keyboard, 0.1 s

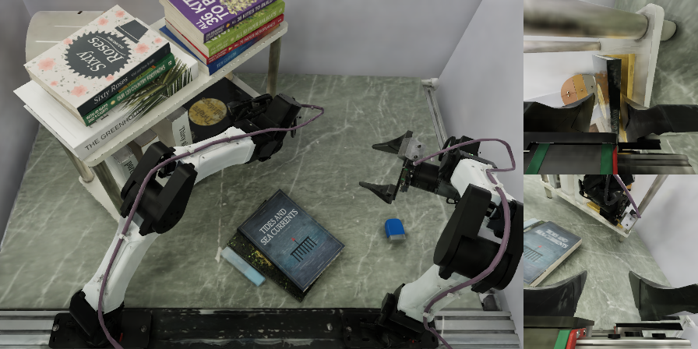R 279 805 513, -89 16 42, 35 -35 87, 84. L -31 842 683, -24 45 86, 30 88 -38, 48. Camera 957, 3 86 52, 100 -4 0

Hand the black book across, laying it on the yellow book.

L> d3 r7 w1 l2
